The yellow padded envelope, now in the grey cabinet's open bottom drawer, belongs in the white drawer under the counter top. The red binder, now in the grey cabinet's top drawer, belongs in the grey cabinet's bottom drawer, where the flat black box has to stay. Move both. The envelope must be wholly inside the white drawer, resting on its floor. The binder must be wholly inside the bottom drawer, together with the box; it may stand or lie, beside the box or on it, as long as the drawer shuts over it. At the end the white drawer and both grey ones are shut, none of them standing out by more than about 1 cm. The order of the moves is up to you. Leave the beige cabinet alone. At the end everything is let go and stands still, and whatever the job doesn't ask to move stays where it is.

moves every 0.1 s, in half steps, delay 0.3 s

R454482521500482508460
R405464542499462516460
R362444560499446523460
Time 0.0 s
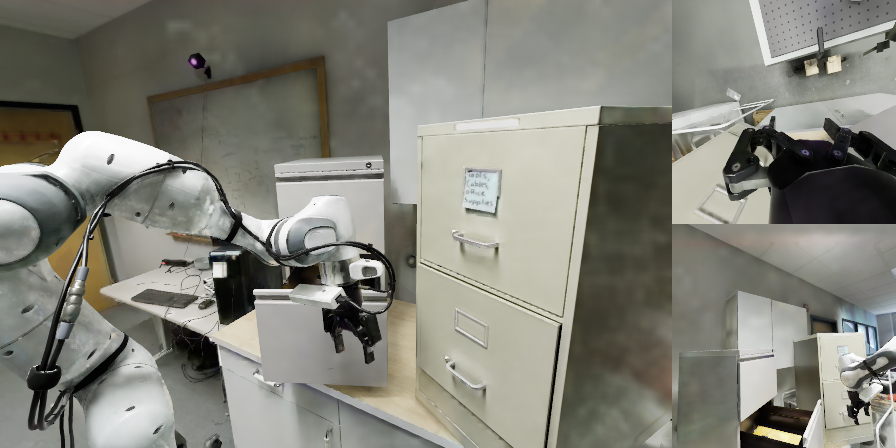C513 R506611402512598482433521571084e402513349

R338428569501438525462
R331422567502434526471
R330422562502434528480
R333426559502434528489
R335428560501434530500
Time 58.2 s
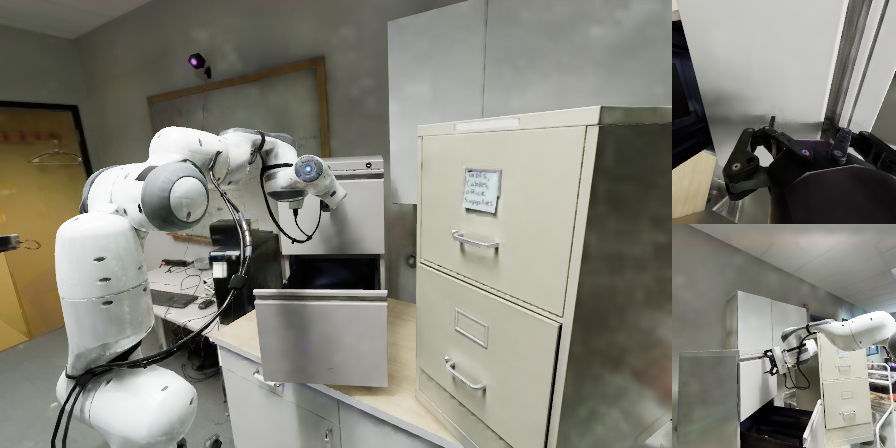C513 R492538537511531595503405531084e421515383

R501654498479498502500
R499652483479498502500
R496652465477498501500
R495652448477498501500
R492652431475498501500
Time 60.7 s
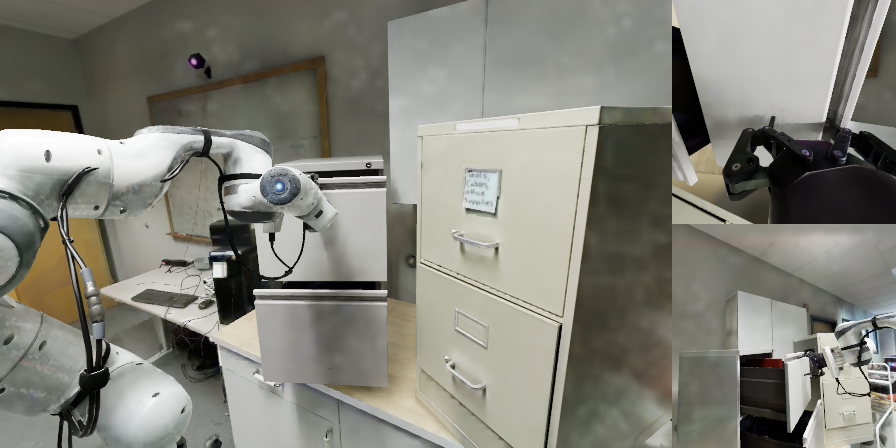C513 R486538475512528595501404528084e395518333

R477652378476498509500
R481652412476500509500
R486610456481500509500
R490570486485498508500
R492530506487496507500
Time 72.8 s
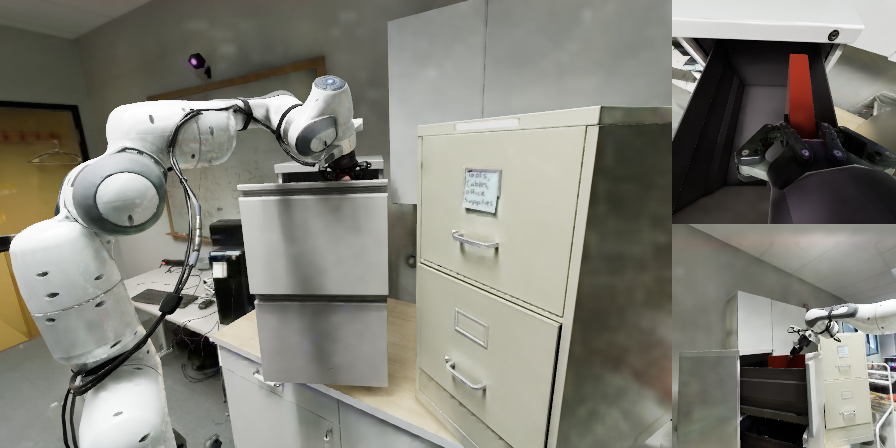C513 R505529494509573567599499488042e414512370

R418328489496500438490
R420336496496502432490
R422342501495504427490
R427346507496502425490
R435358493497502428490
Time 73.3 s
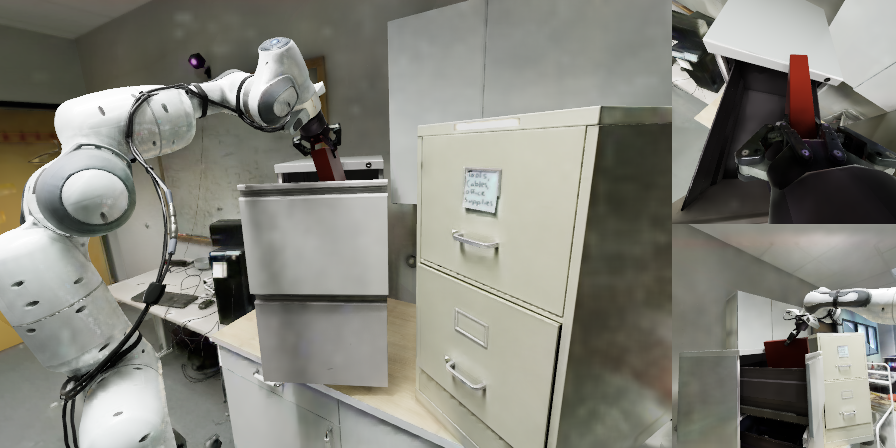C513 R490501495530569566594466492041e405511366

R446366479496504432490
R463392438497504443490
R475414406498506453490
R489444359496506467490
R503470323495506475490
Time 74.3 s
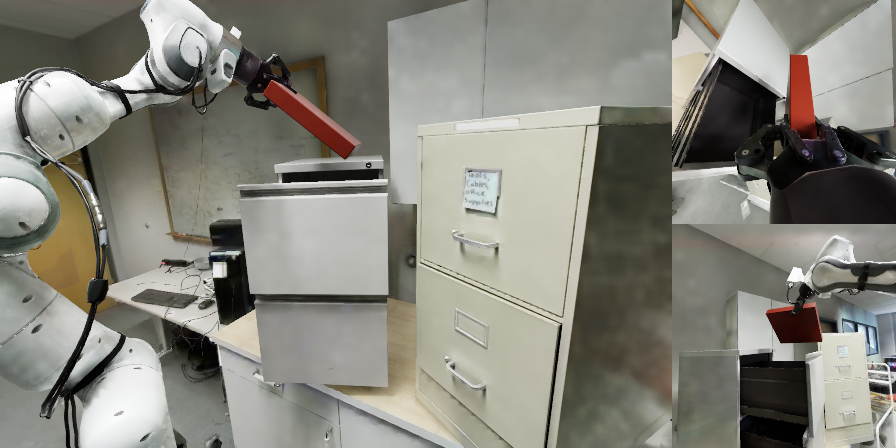C513 R472467476563545564564424491041e386516354

R482524294497496497490
R484526300497496497490
R484524307497494497490
R496542331498494506490
R507560356500492513490
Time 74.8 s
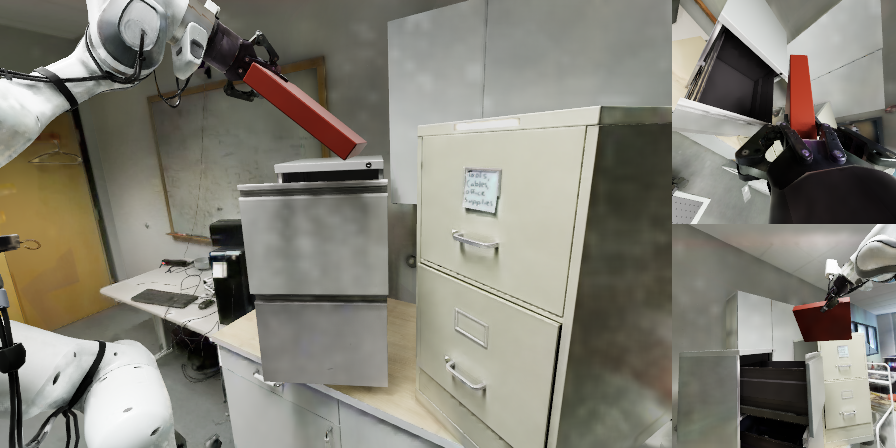C513 R471467439565546561564423490041e375524336

R530594403502490526490
R551620438505490537490
R570642471506490548490
R579654489508490555490
R584658499509490557490
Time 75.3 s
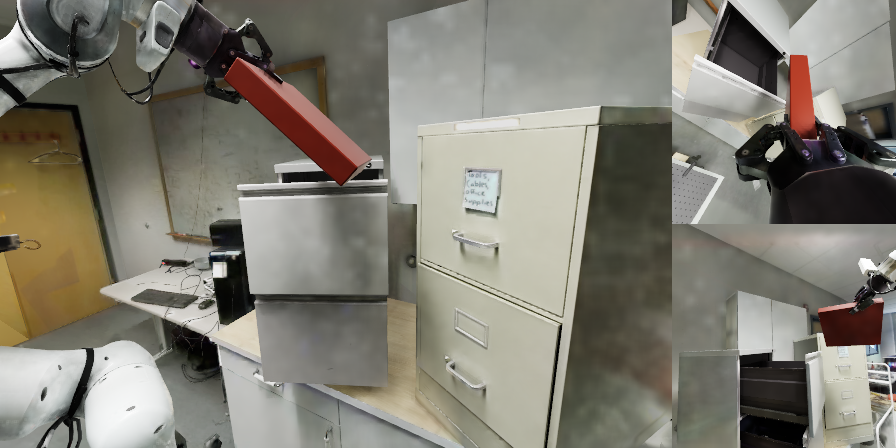C513 R474475410561552561571430489041e370532326

R584656501511492560490
R581652502513492560490
R579648501514492563490
R577646501516492564490
R577642503516492564490
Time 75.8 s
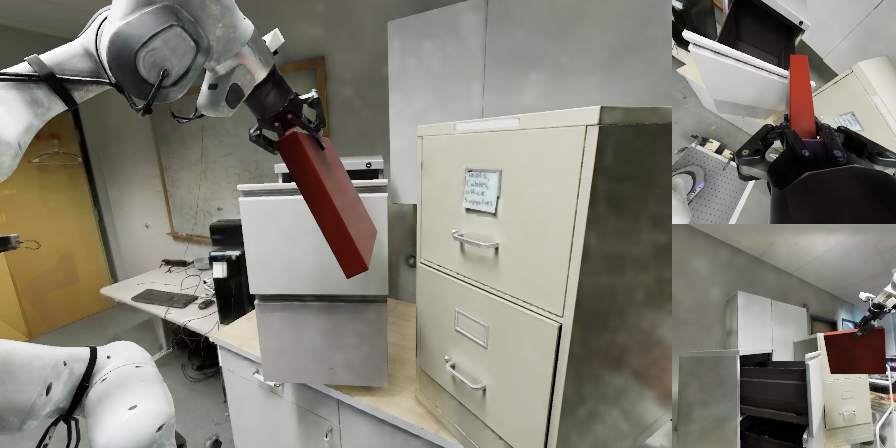C513 R491504407538568562591460488041e377529325

R549594505514492544490
R519546506513492525490
R492502506512492508490
R477476501512492502490
R473470498513492500490
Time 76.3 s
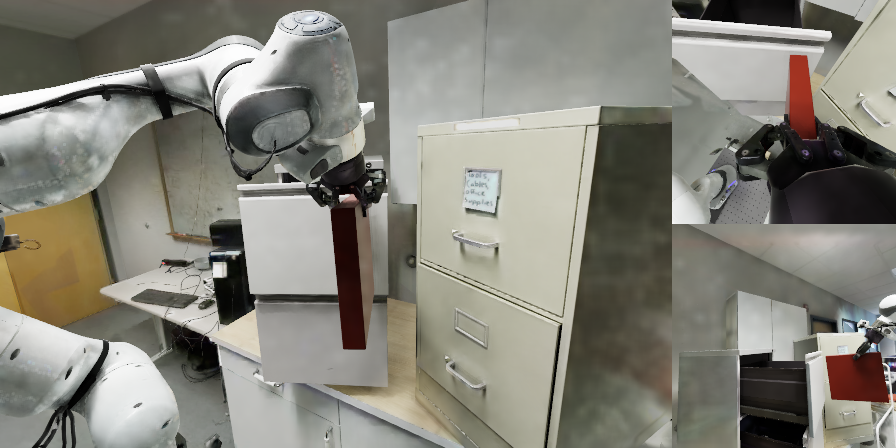C513 R509534407511576565599498485041e391521328

R471474497513492500490
R476482497511492499490
R485492495506494500490
R493502496
R501508498
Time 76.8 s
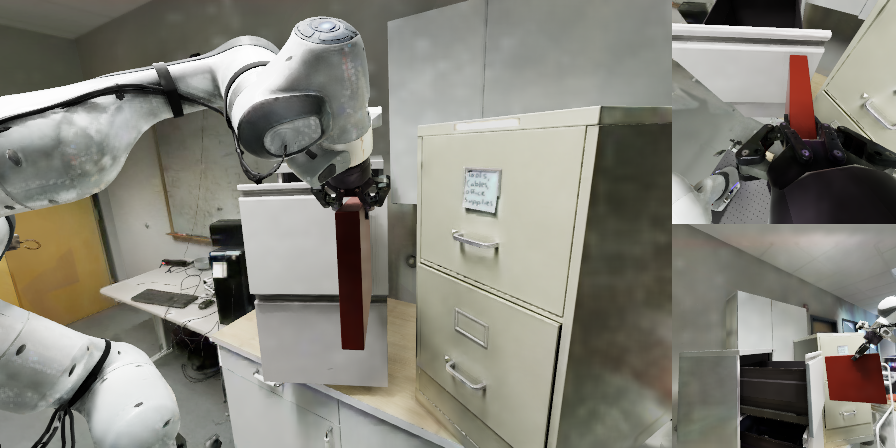C513 R508532407509573567599499487041e392520329

R504510501
R503508503
R503506503
R503502503
R504500501
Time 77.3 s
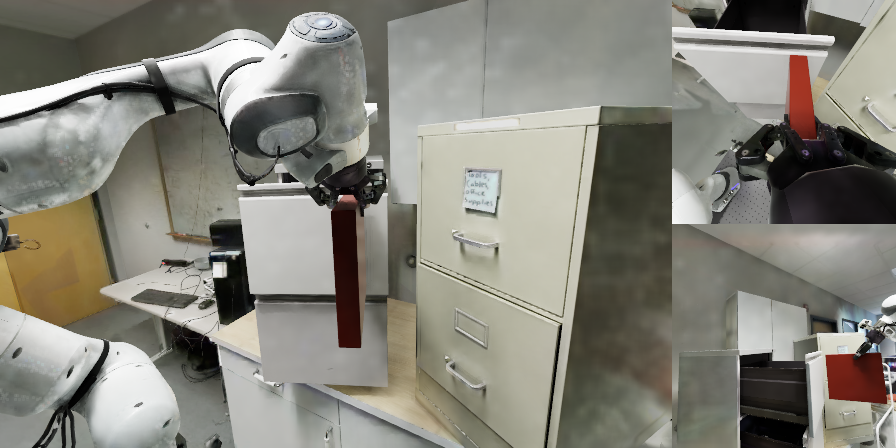C513 R506531406508572569599500490041e391521328

R504500501
R504498501
R504498501
R504498501
R504498501
R504498501
R504498501
R504498501
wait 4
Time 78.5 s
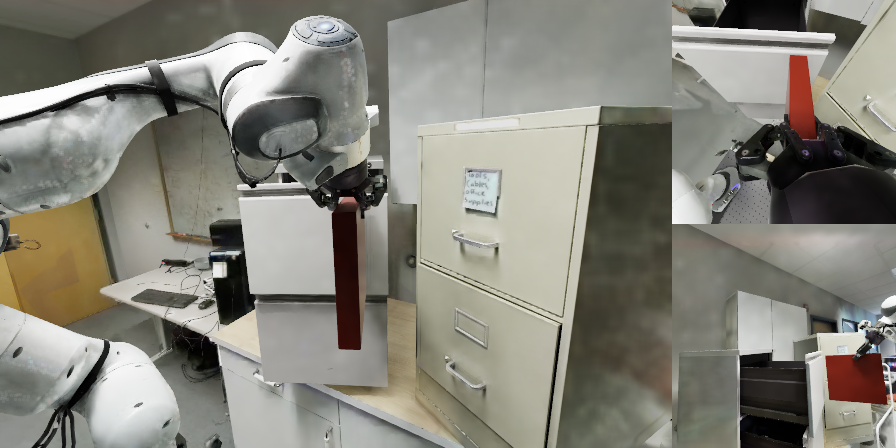C513 R506531407508572569599500489041e392521328

hold
R500500513
R503502524
R504504535
R504508541
R503510543
R503510543
R502510553
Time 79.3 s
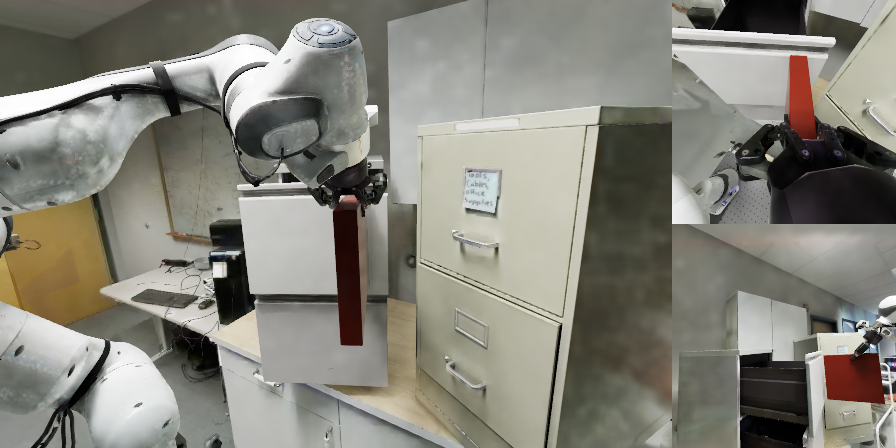C513 R507531411508572569599499490041e392520330

R503508564
R504506587
R507506607
R509506626
R509506639
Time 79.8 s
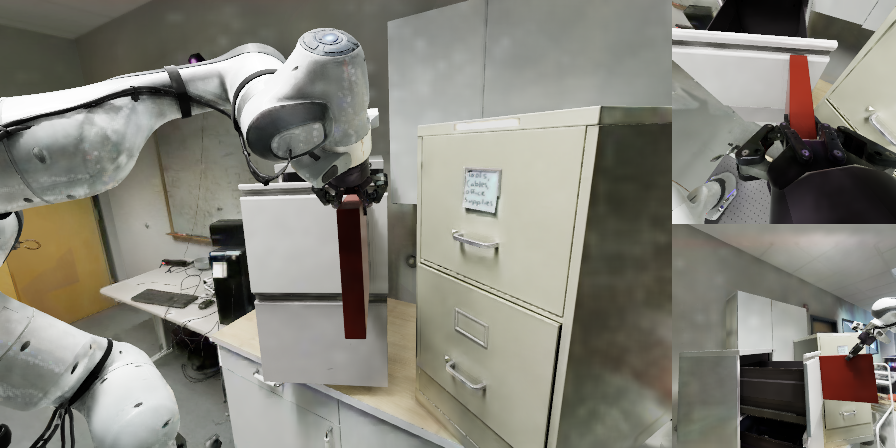C513 R508532416508572568599498490042e394519332

R511504648
R510502650
R512500650
R512498650
R512498650
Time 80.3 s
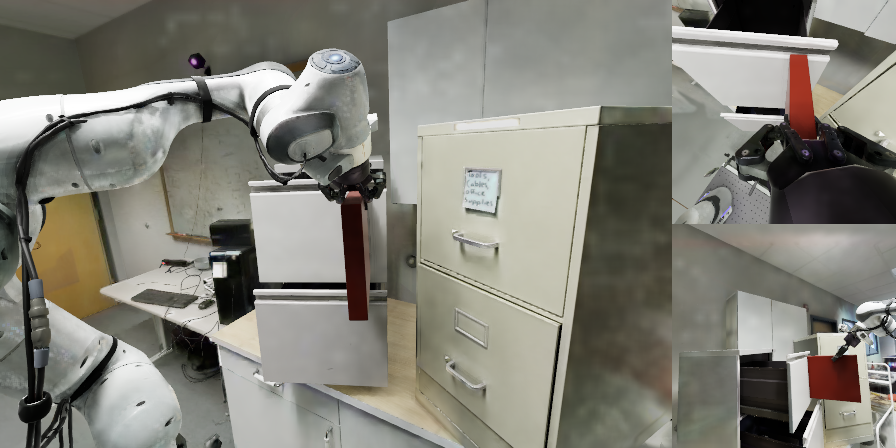C513 R510533437509572569599497490042e400515339

R512498650
R513498653
R513496655
R512496657
R514496657
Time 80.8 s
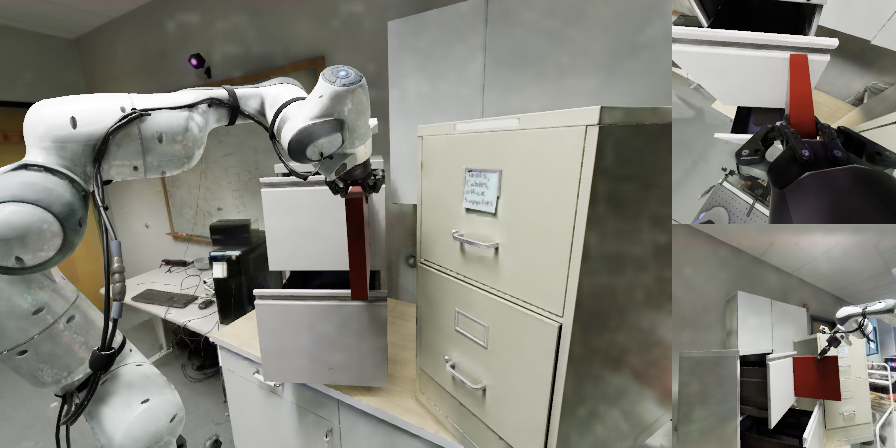C513 R513533461508572569599498490042e409512351

R513496653
R513496648
R510494624
R507492600
R505492577
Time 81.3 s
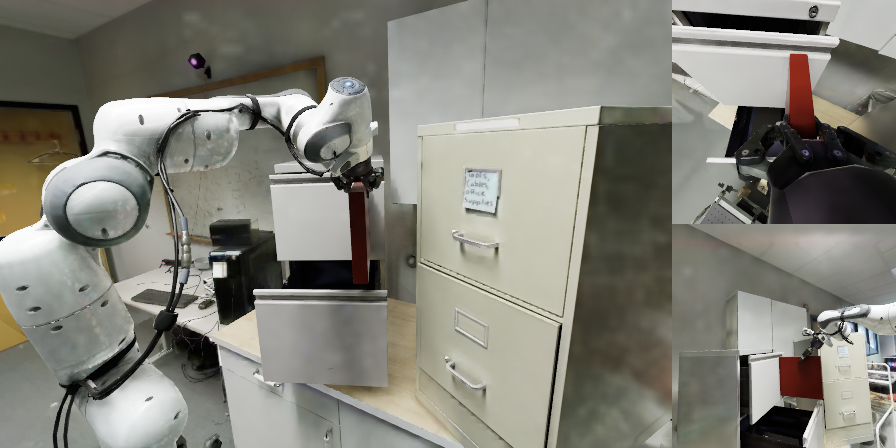C513 R515534484508572569599499490042e418512364

R502488561
R500488552
R499488550
R501486557
R503486566
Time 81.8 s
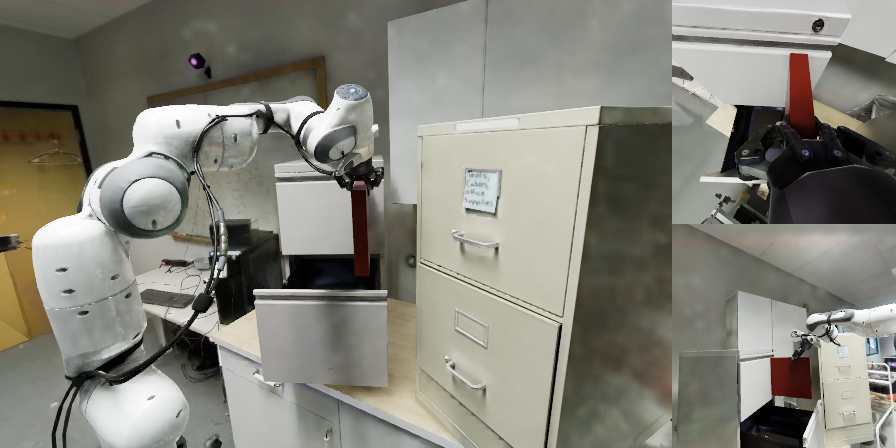C513 R517535495507573568600499491042e424513373

R503488566
R502488568
R498488546504504499490
R495488524504504499490
R495488524504504499490
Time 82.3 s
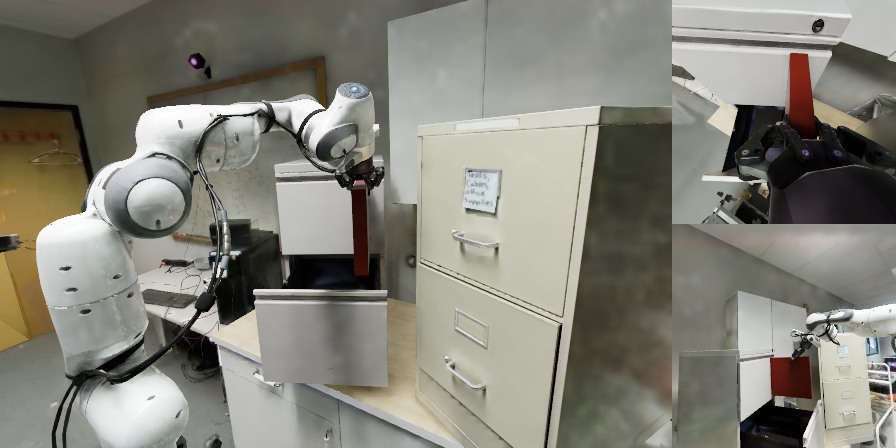C513 R517534495506573568600500491042e424513373

R495490524504504499490
R495490524504504499490
R495490524504504499490
R495490524504504499490
R495490524504504499490
R495490524504504499490
R495490524504504499490
R495490524504504499490
R495490524504504499490
R495490524504504499490
R495490524504504499490
R495490524504504499490
R494494513505504497490
R492500504507504498490
R493506496509504499490
R490512486509504499490
R488530486507502498490
R486546485
R481558486
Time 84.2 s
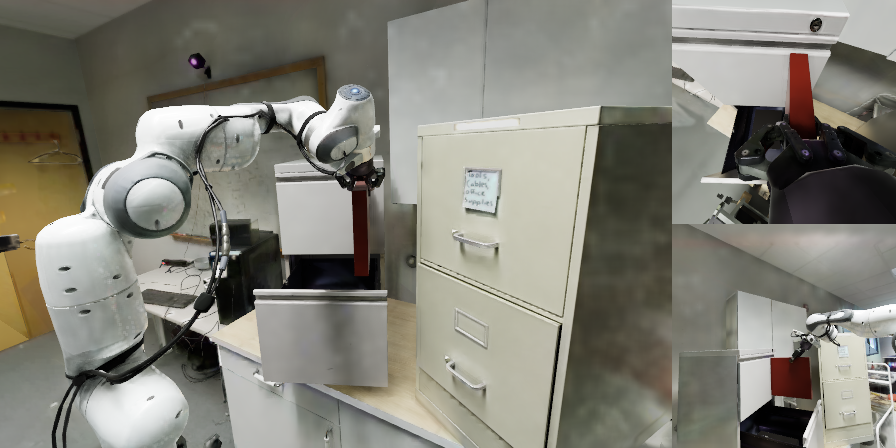C513 R518535495507572569599501489042e424513373

R479564487
R476570488
R474572488
R473592487
R472608489
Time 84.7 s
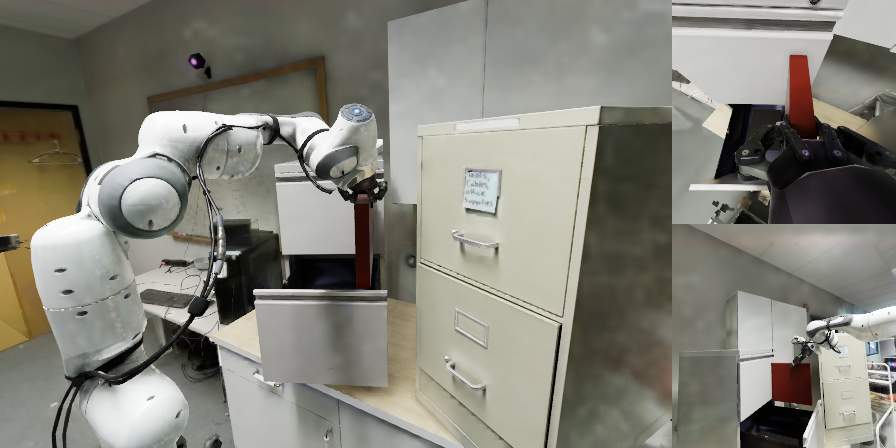C513 R519545495508571570599501488042e423513372

R471622487
R473628487
R474630488499498496490
R478628491
R478628495497496495490
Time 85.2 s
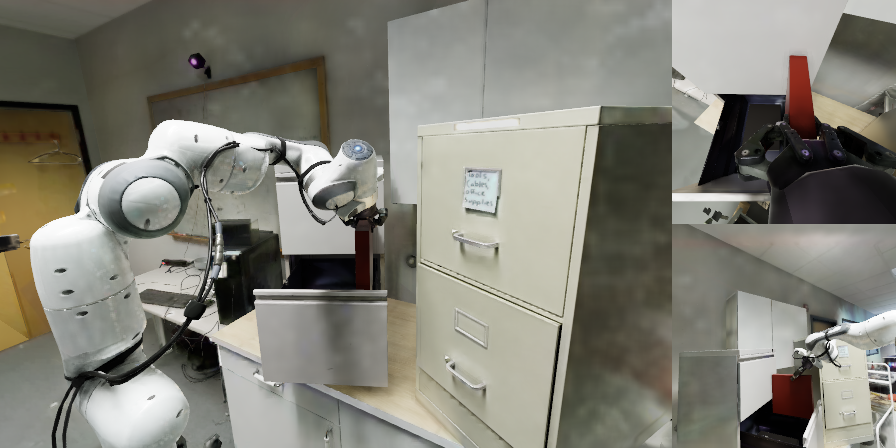C513 R519568495508571570599502488042e424513373

R480626498497496497490
R482620498499496497490
R482614498499496496490
R484586499499494496490
R483560501499494496490
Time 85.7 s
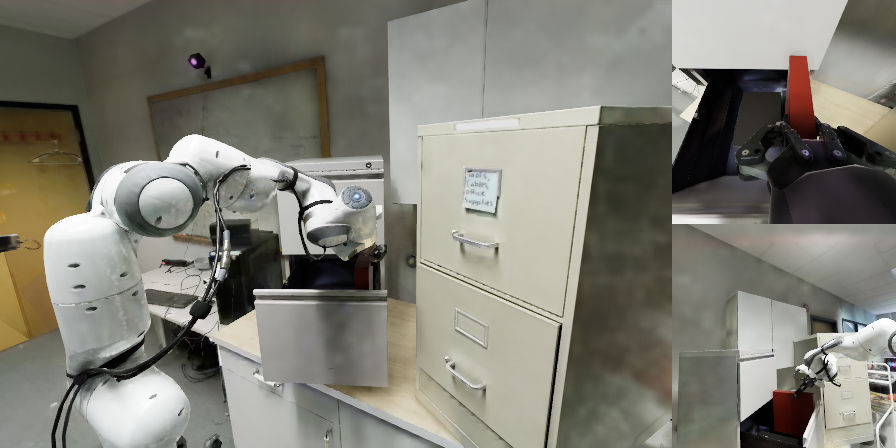C513 R518592494508572569599502487042e426514376

R482534503499494496490
R482520505502494494490
R480516504502494494490
R483522501501496496490
R484520497
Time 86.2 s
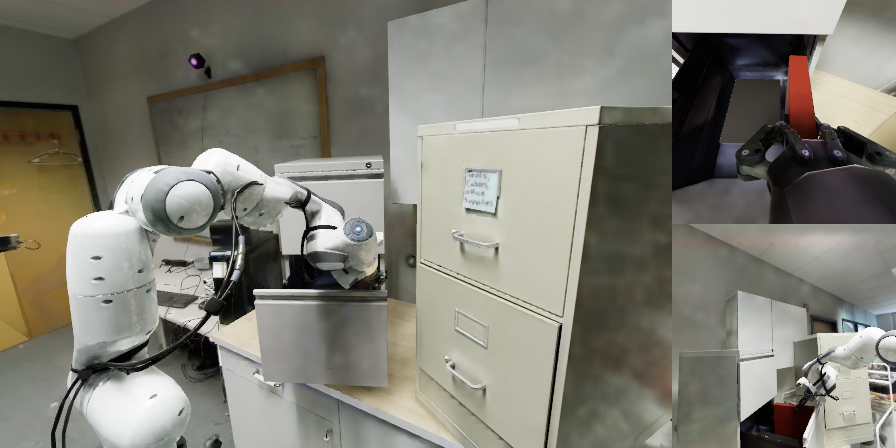C513 R518610493508572569599501487042e430516383

R487516494
R492510493
R492504493497496495490
R492504493497496495514
R492502493497496497512
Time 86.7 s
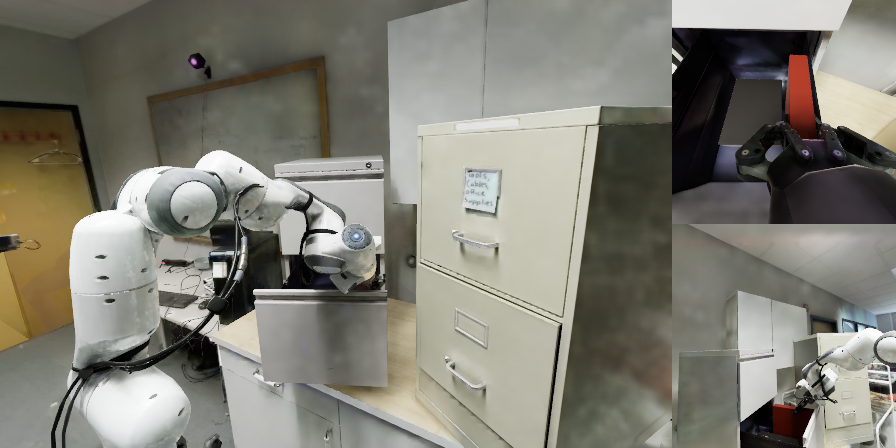C513 R517612494508571570599502487042e430516384

R492502493499498497512
R497500491499498497505
R504498489
R501498490
R501498490
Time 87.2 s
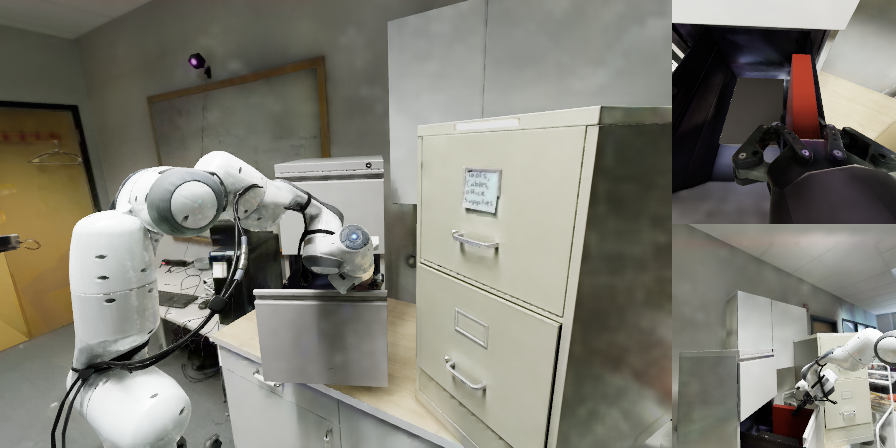C513 R515613495508571570599500489053e430516384

R502500492
R502500494
R501502496
hold
hold
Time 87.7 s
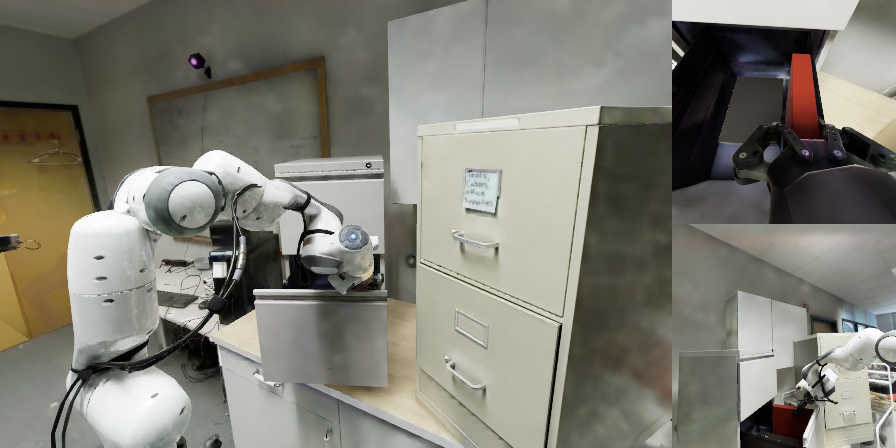C513 R515612494508571570599499489052e429516383

hold
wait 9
R504476493
R504450487
R506424481
R507402477
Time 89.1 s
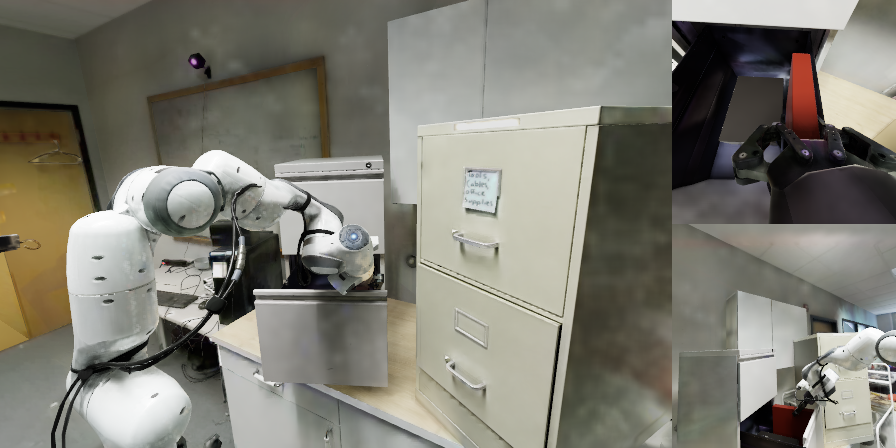C513 R515612493508571570599499490052e429516383

R488392463503504505500
R461394457504502508500
R440398435501500509500
R425402416501498509500
R420420394501498509460
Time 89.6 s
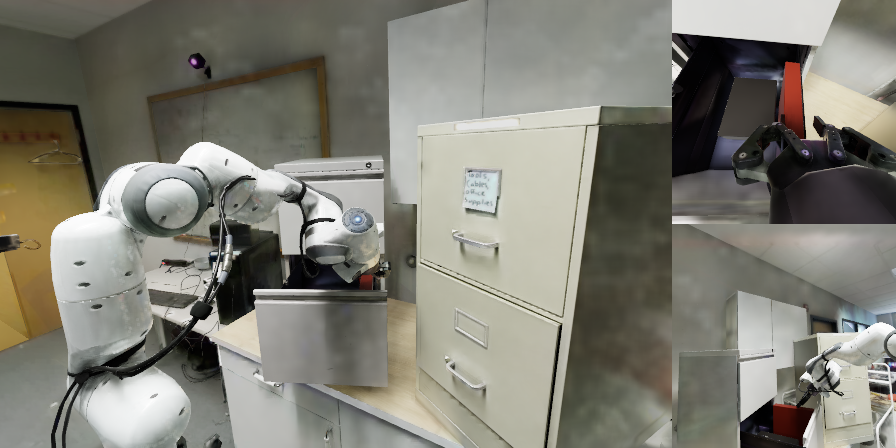C513 R521600487511572568599496488052e426514376

R418434378501498509460
R424468361501498509460
R427492350501498509460
R435530373501498509469
R441556400501496504478
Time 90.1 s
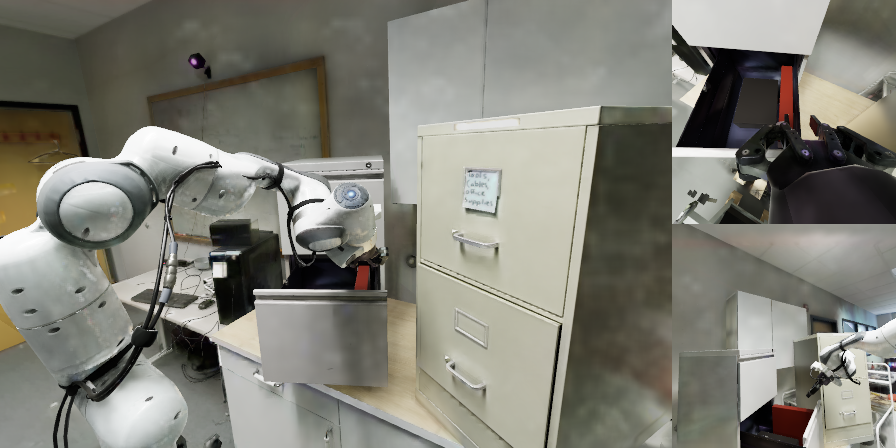C513 R516584469511572569599496488036e415511359

R450588451501496503487
R460612488
R474626517
R484634531
R492598533
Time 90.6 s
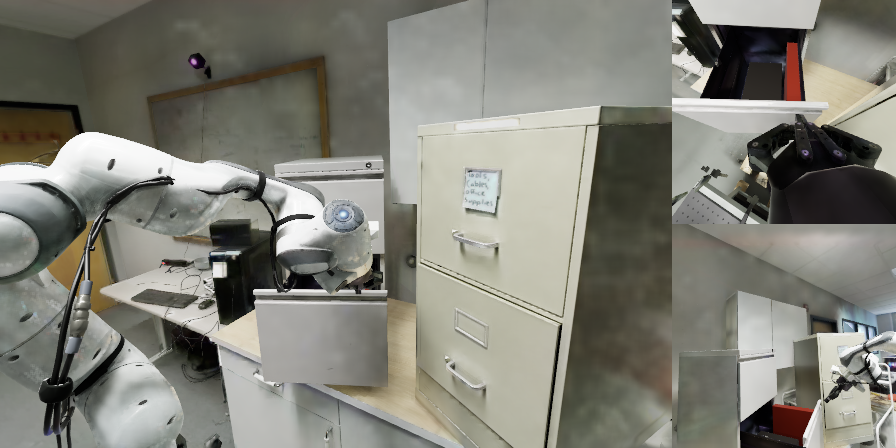C513 R509594445509572569599500488000e406513346

R497558529
R500518527
R501496525
R499488525
R499486525
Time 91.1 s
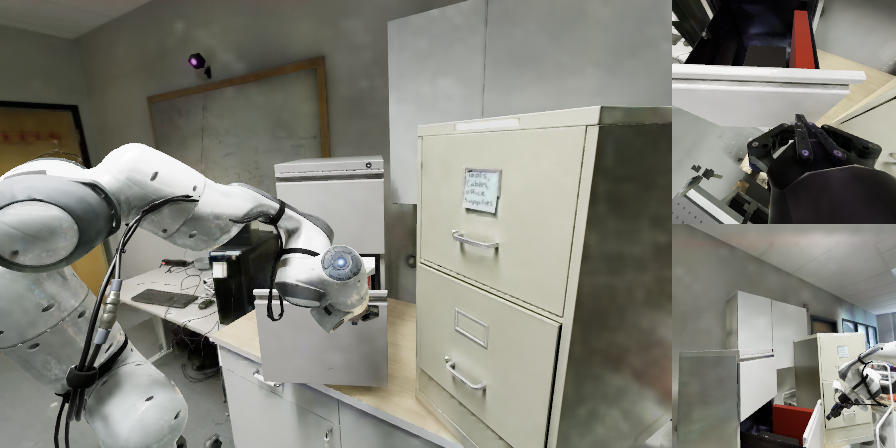C513 R507612445508573568599500489000e412512349

R497490522
R499494516
R499498510
R499500504
hold
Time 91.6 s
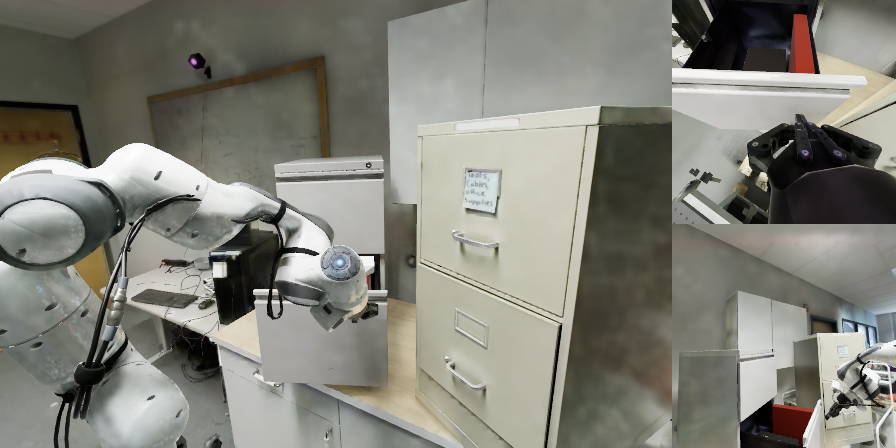C513 R507611448508572569599500489000e412512350

hold
hold
R503504499
R503504497
R503502497
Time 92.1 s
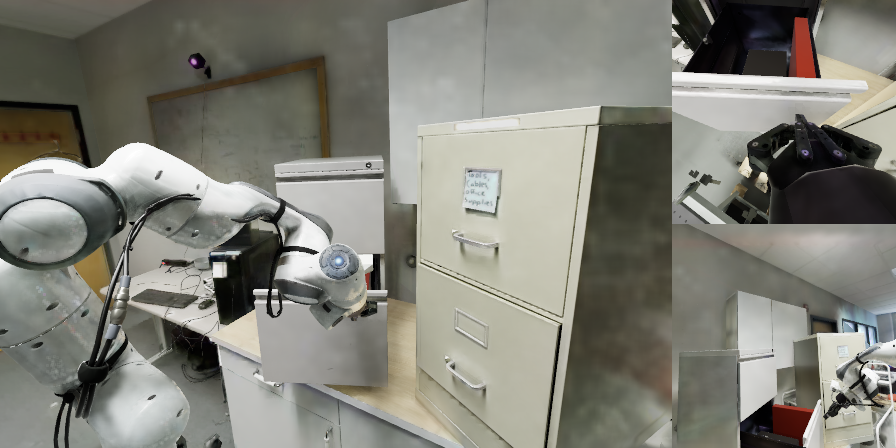C513 R507611449508571569599499489000e412512350

hold
hold
hold
hold
hold
hold
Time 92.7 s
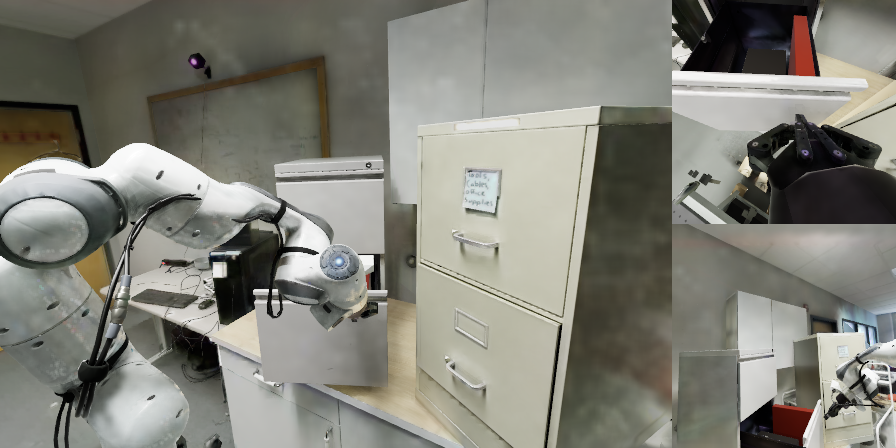C513 R507611449509572569599499488000e412512351

R498502512
R499502523
R503502532
R505504539
R506504542
R505506544
R508504555
R509502566
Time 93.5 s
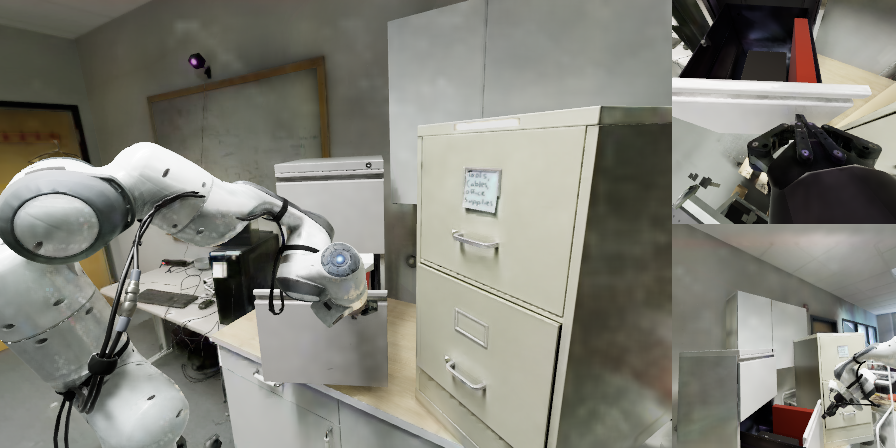C513 R507611452508572569599500489000e414512353

R510500589
R512500609
R515500628503498499500
R516500643504500499500
R517500654506500500500
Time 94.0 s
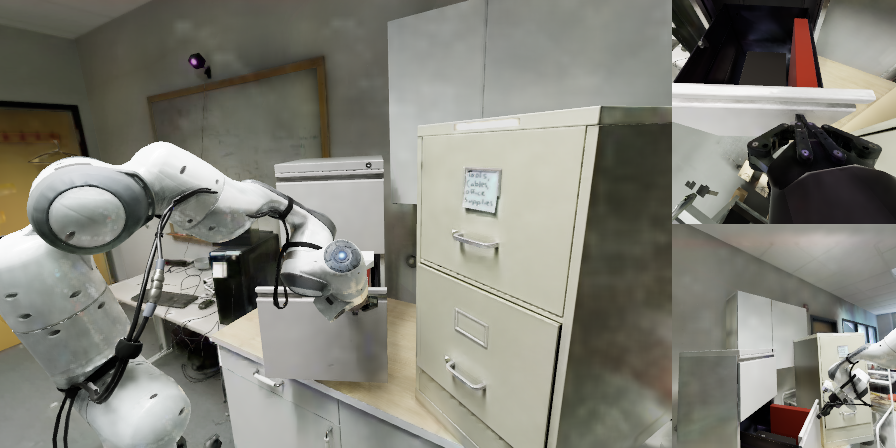C513 R509612460508572569599500488000e417511359

R518498658507498498500
R518498658508498496500
R518498658508498496500
R518498658508498496500
R519498656508498496500
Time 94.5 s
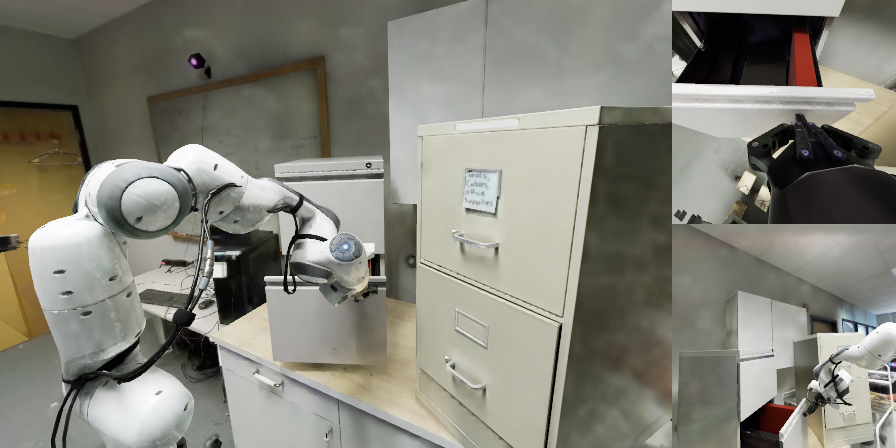C513 R511612480508570571599501488000e424513373

R519498656507498498500
R519498656
R517498654
R517498654
R514498630
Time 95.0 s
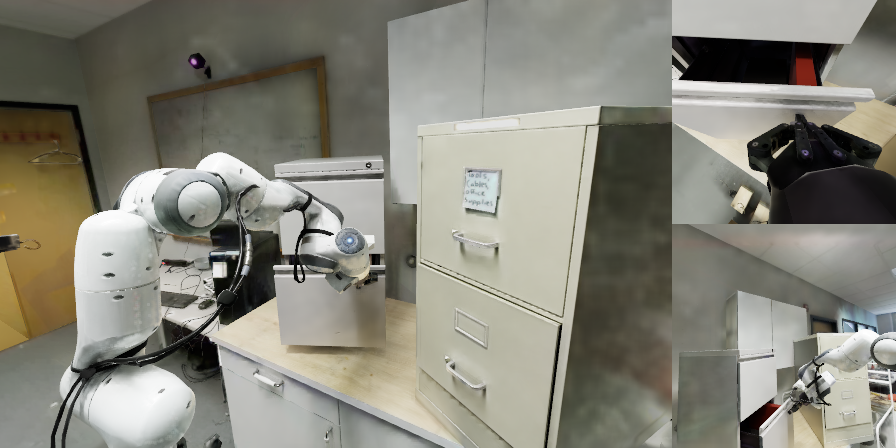C513 R513612504508567574599500490000e430518389

R513498607
R509498580
R508498563
R507496552
R506496548
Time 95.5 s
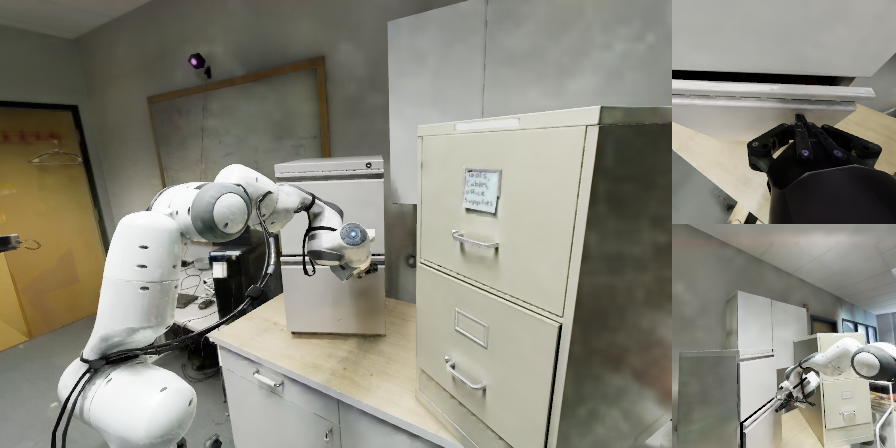C513 R516612526507565576599501490000e435526402

R507496546
R506496548
R504496528
R502494515
R502494515
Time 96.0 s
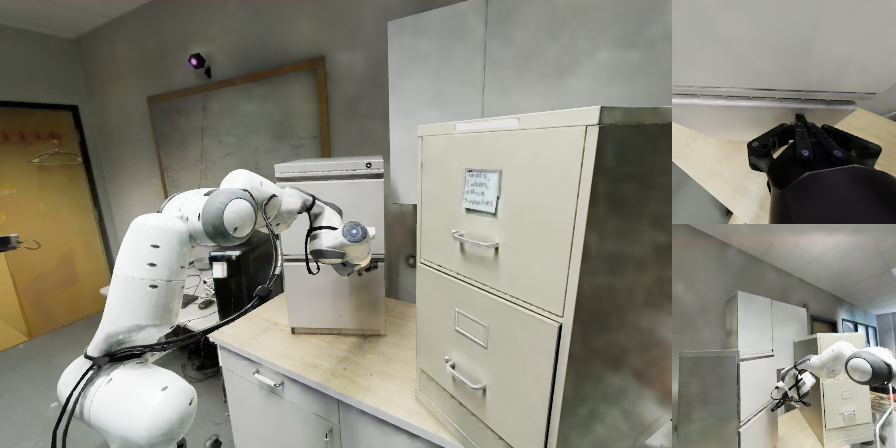C513 R516612531507565575599501490000e436529406

R502494515
R502494515
R502494515
R502494515
R502494515
R502494515
R502494515
R502494515
R502494515
R502494515
R502494515
R502494515
R497490495
R496486474
R493478448499502497540
R489470421499502497540
R482454383499500497540
R475440358499498497540
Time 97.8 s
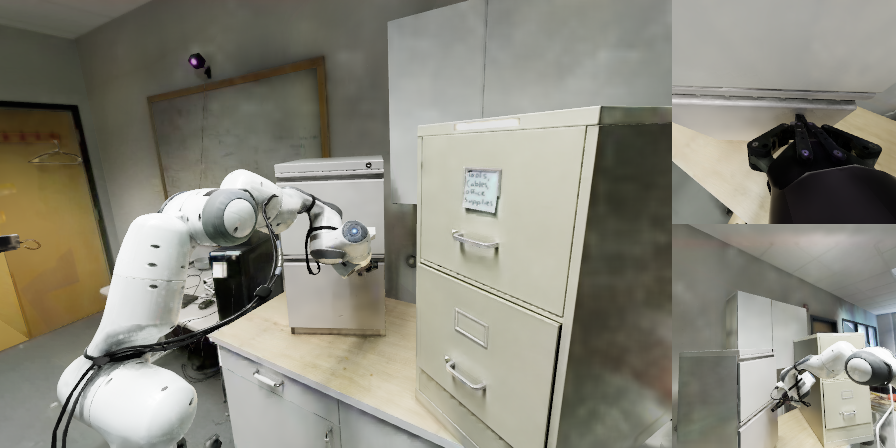C513 R517612530508566575599501489004e435527404

R468432339501498498540
R460428331498496499540
R456450365497494501540
R456470407497492501539
R459490443497492503530
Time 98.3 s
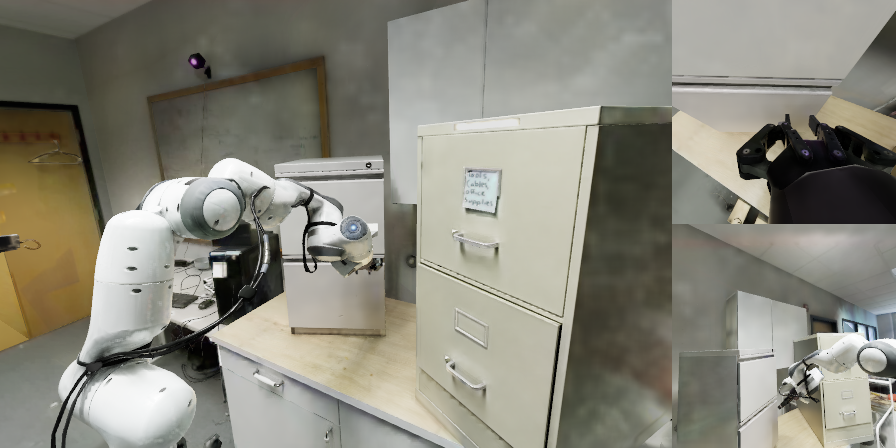C513 R518605515511565575599499486041e432522395

R465504464497492501522
R473508473497494501513
R476506476497494501505
R481498481
R486494485
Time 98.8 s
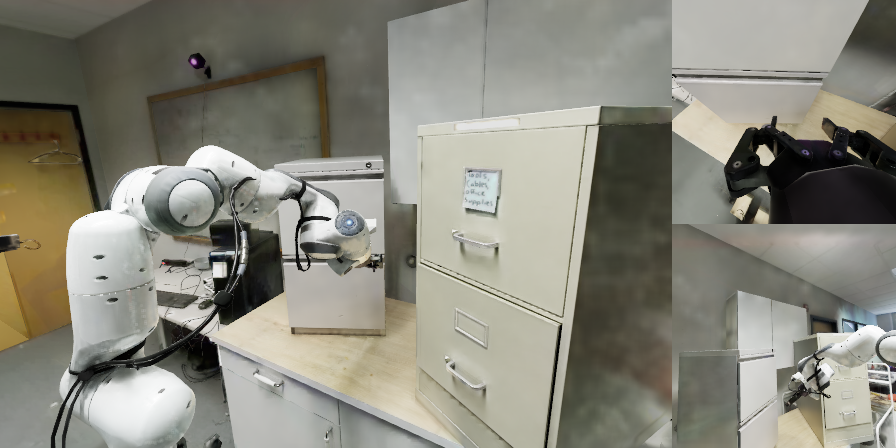C513 R515600503511565575599499487084e428516384

R492492491
R497496495
hold
R503502503
R505504504
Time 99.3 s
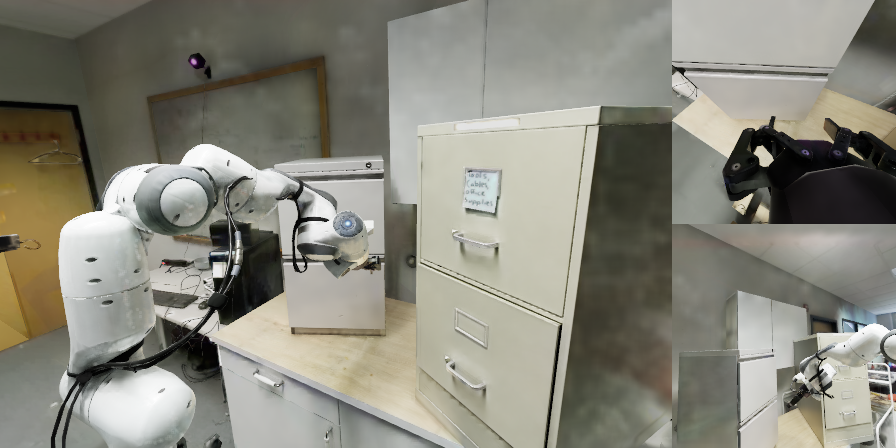C513 R513600501509565575599500489084e427515381

R505504504
R505502504
R505502504
R505502504
R505502504
R505502504
R505502506
R505500506
R505500506
R503498503
R503498503
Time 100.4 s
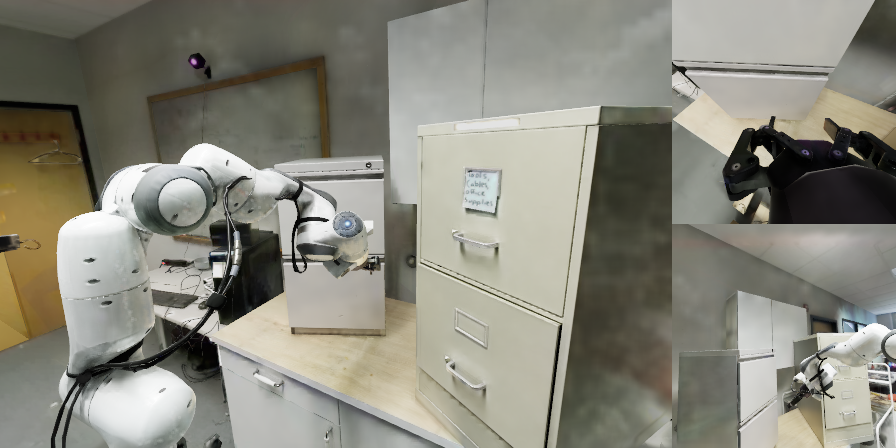C513 R512600500508566575599500489084e426515381

hold
hold
hold
hold
hold
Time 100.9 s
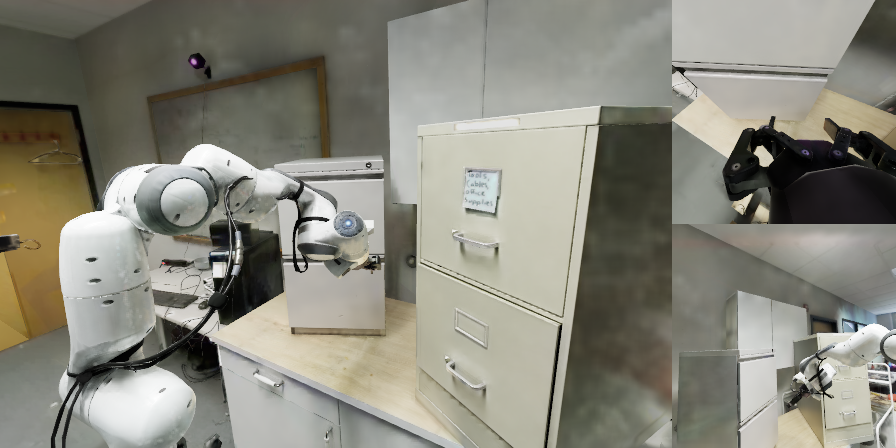C513 R513600501509566575599500489084e427515382

done
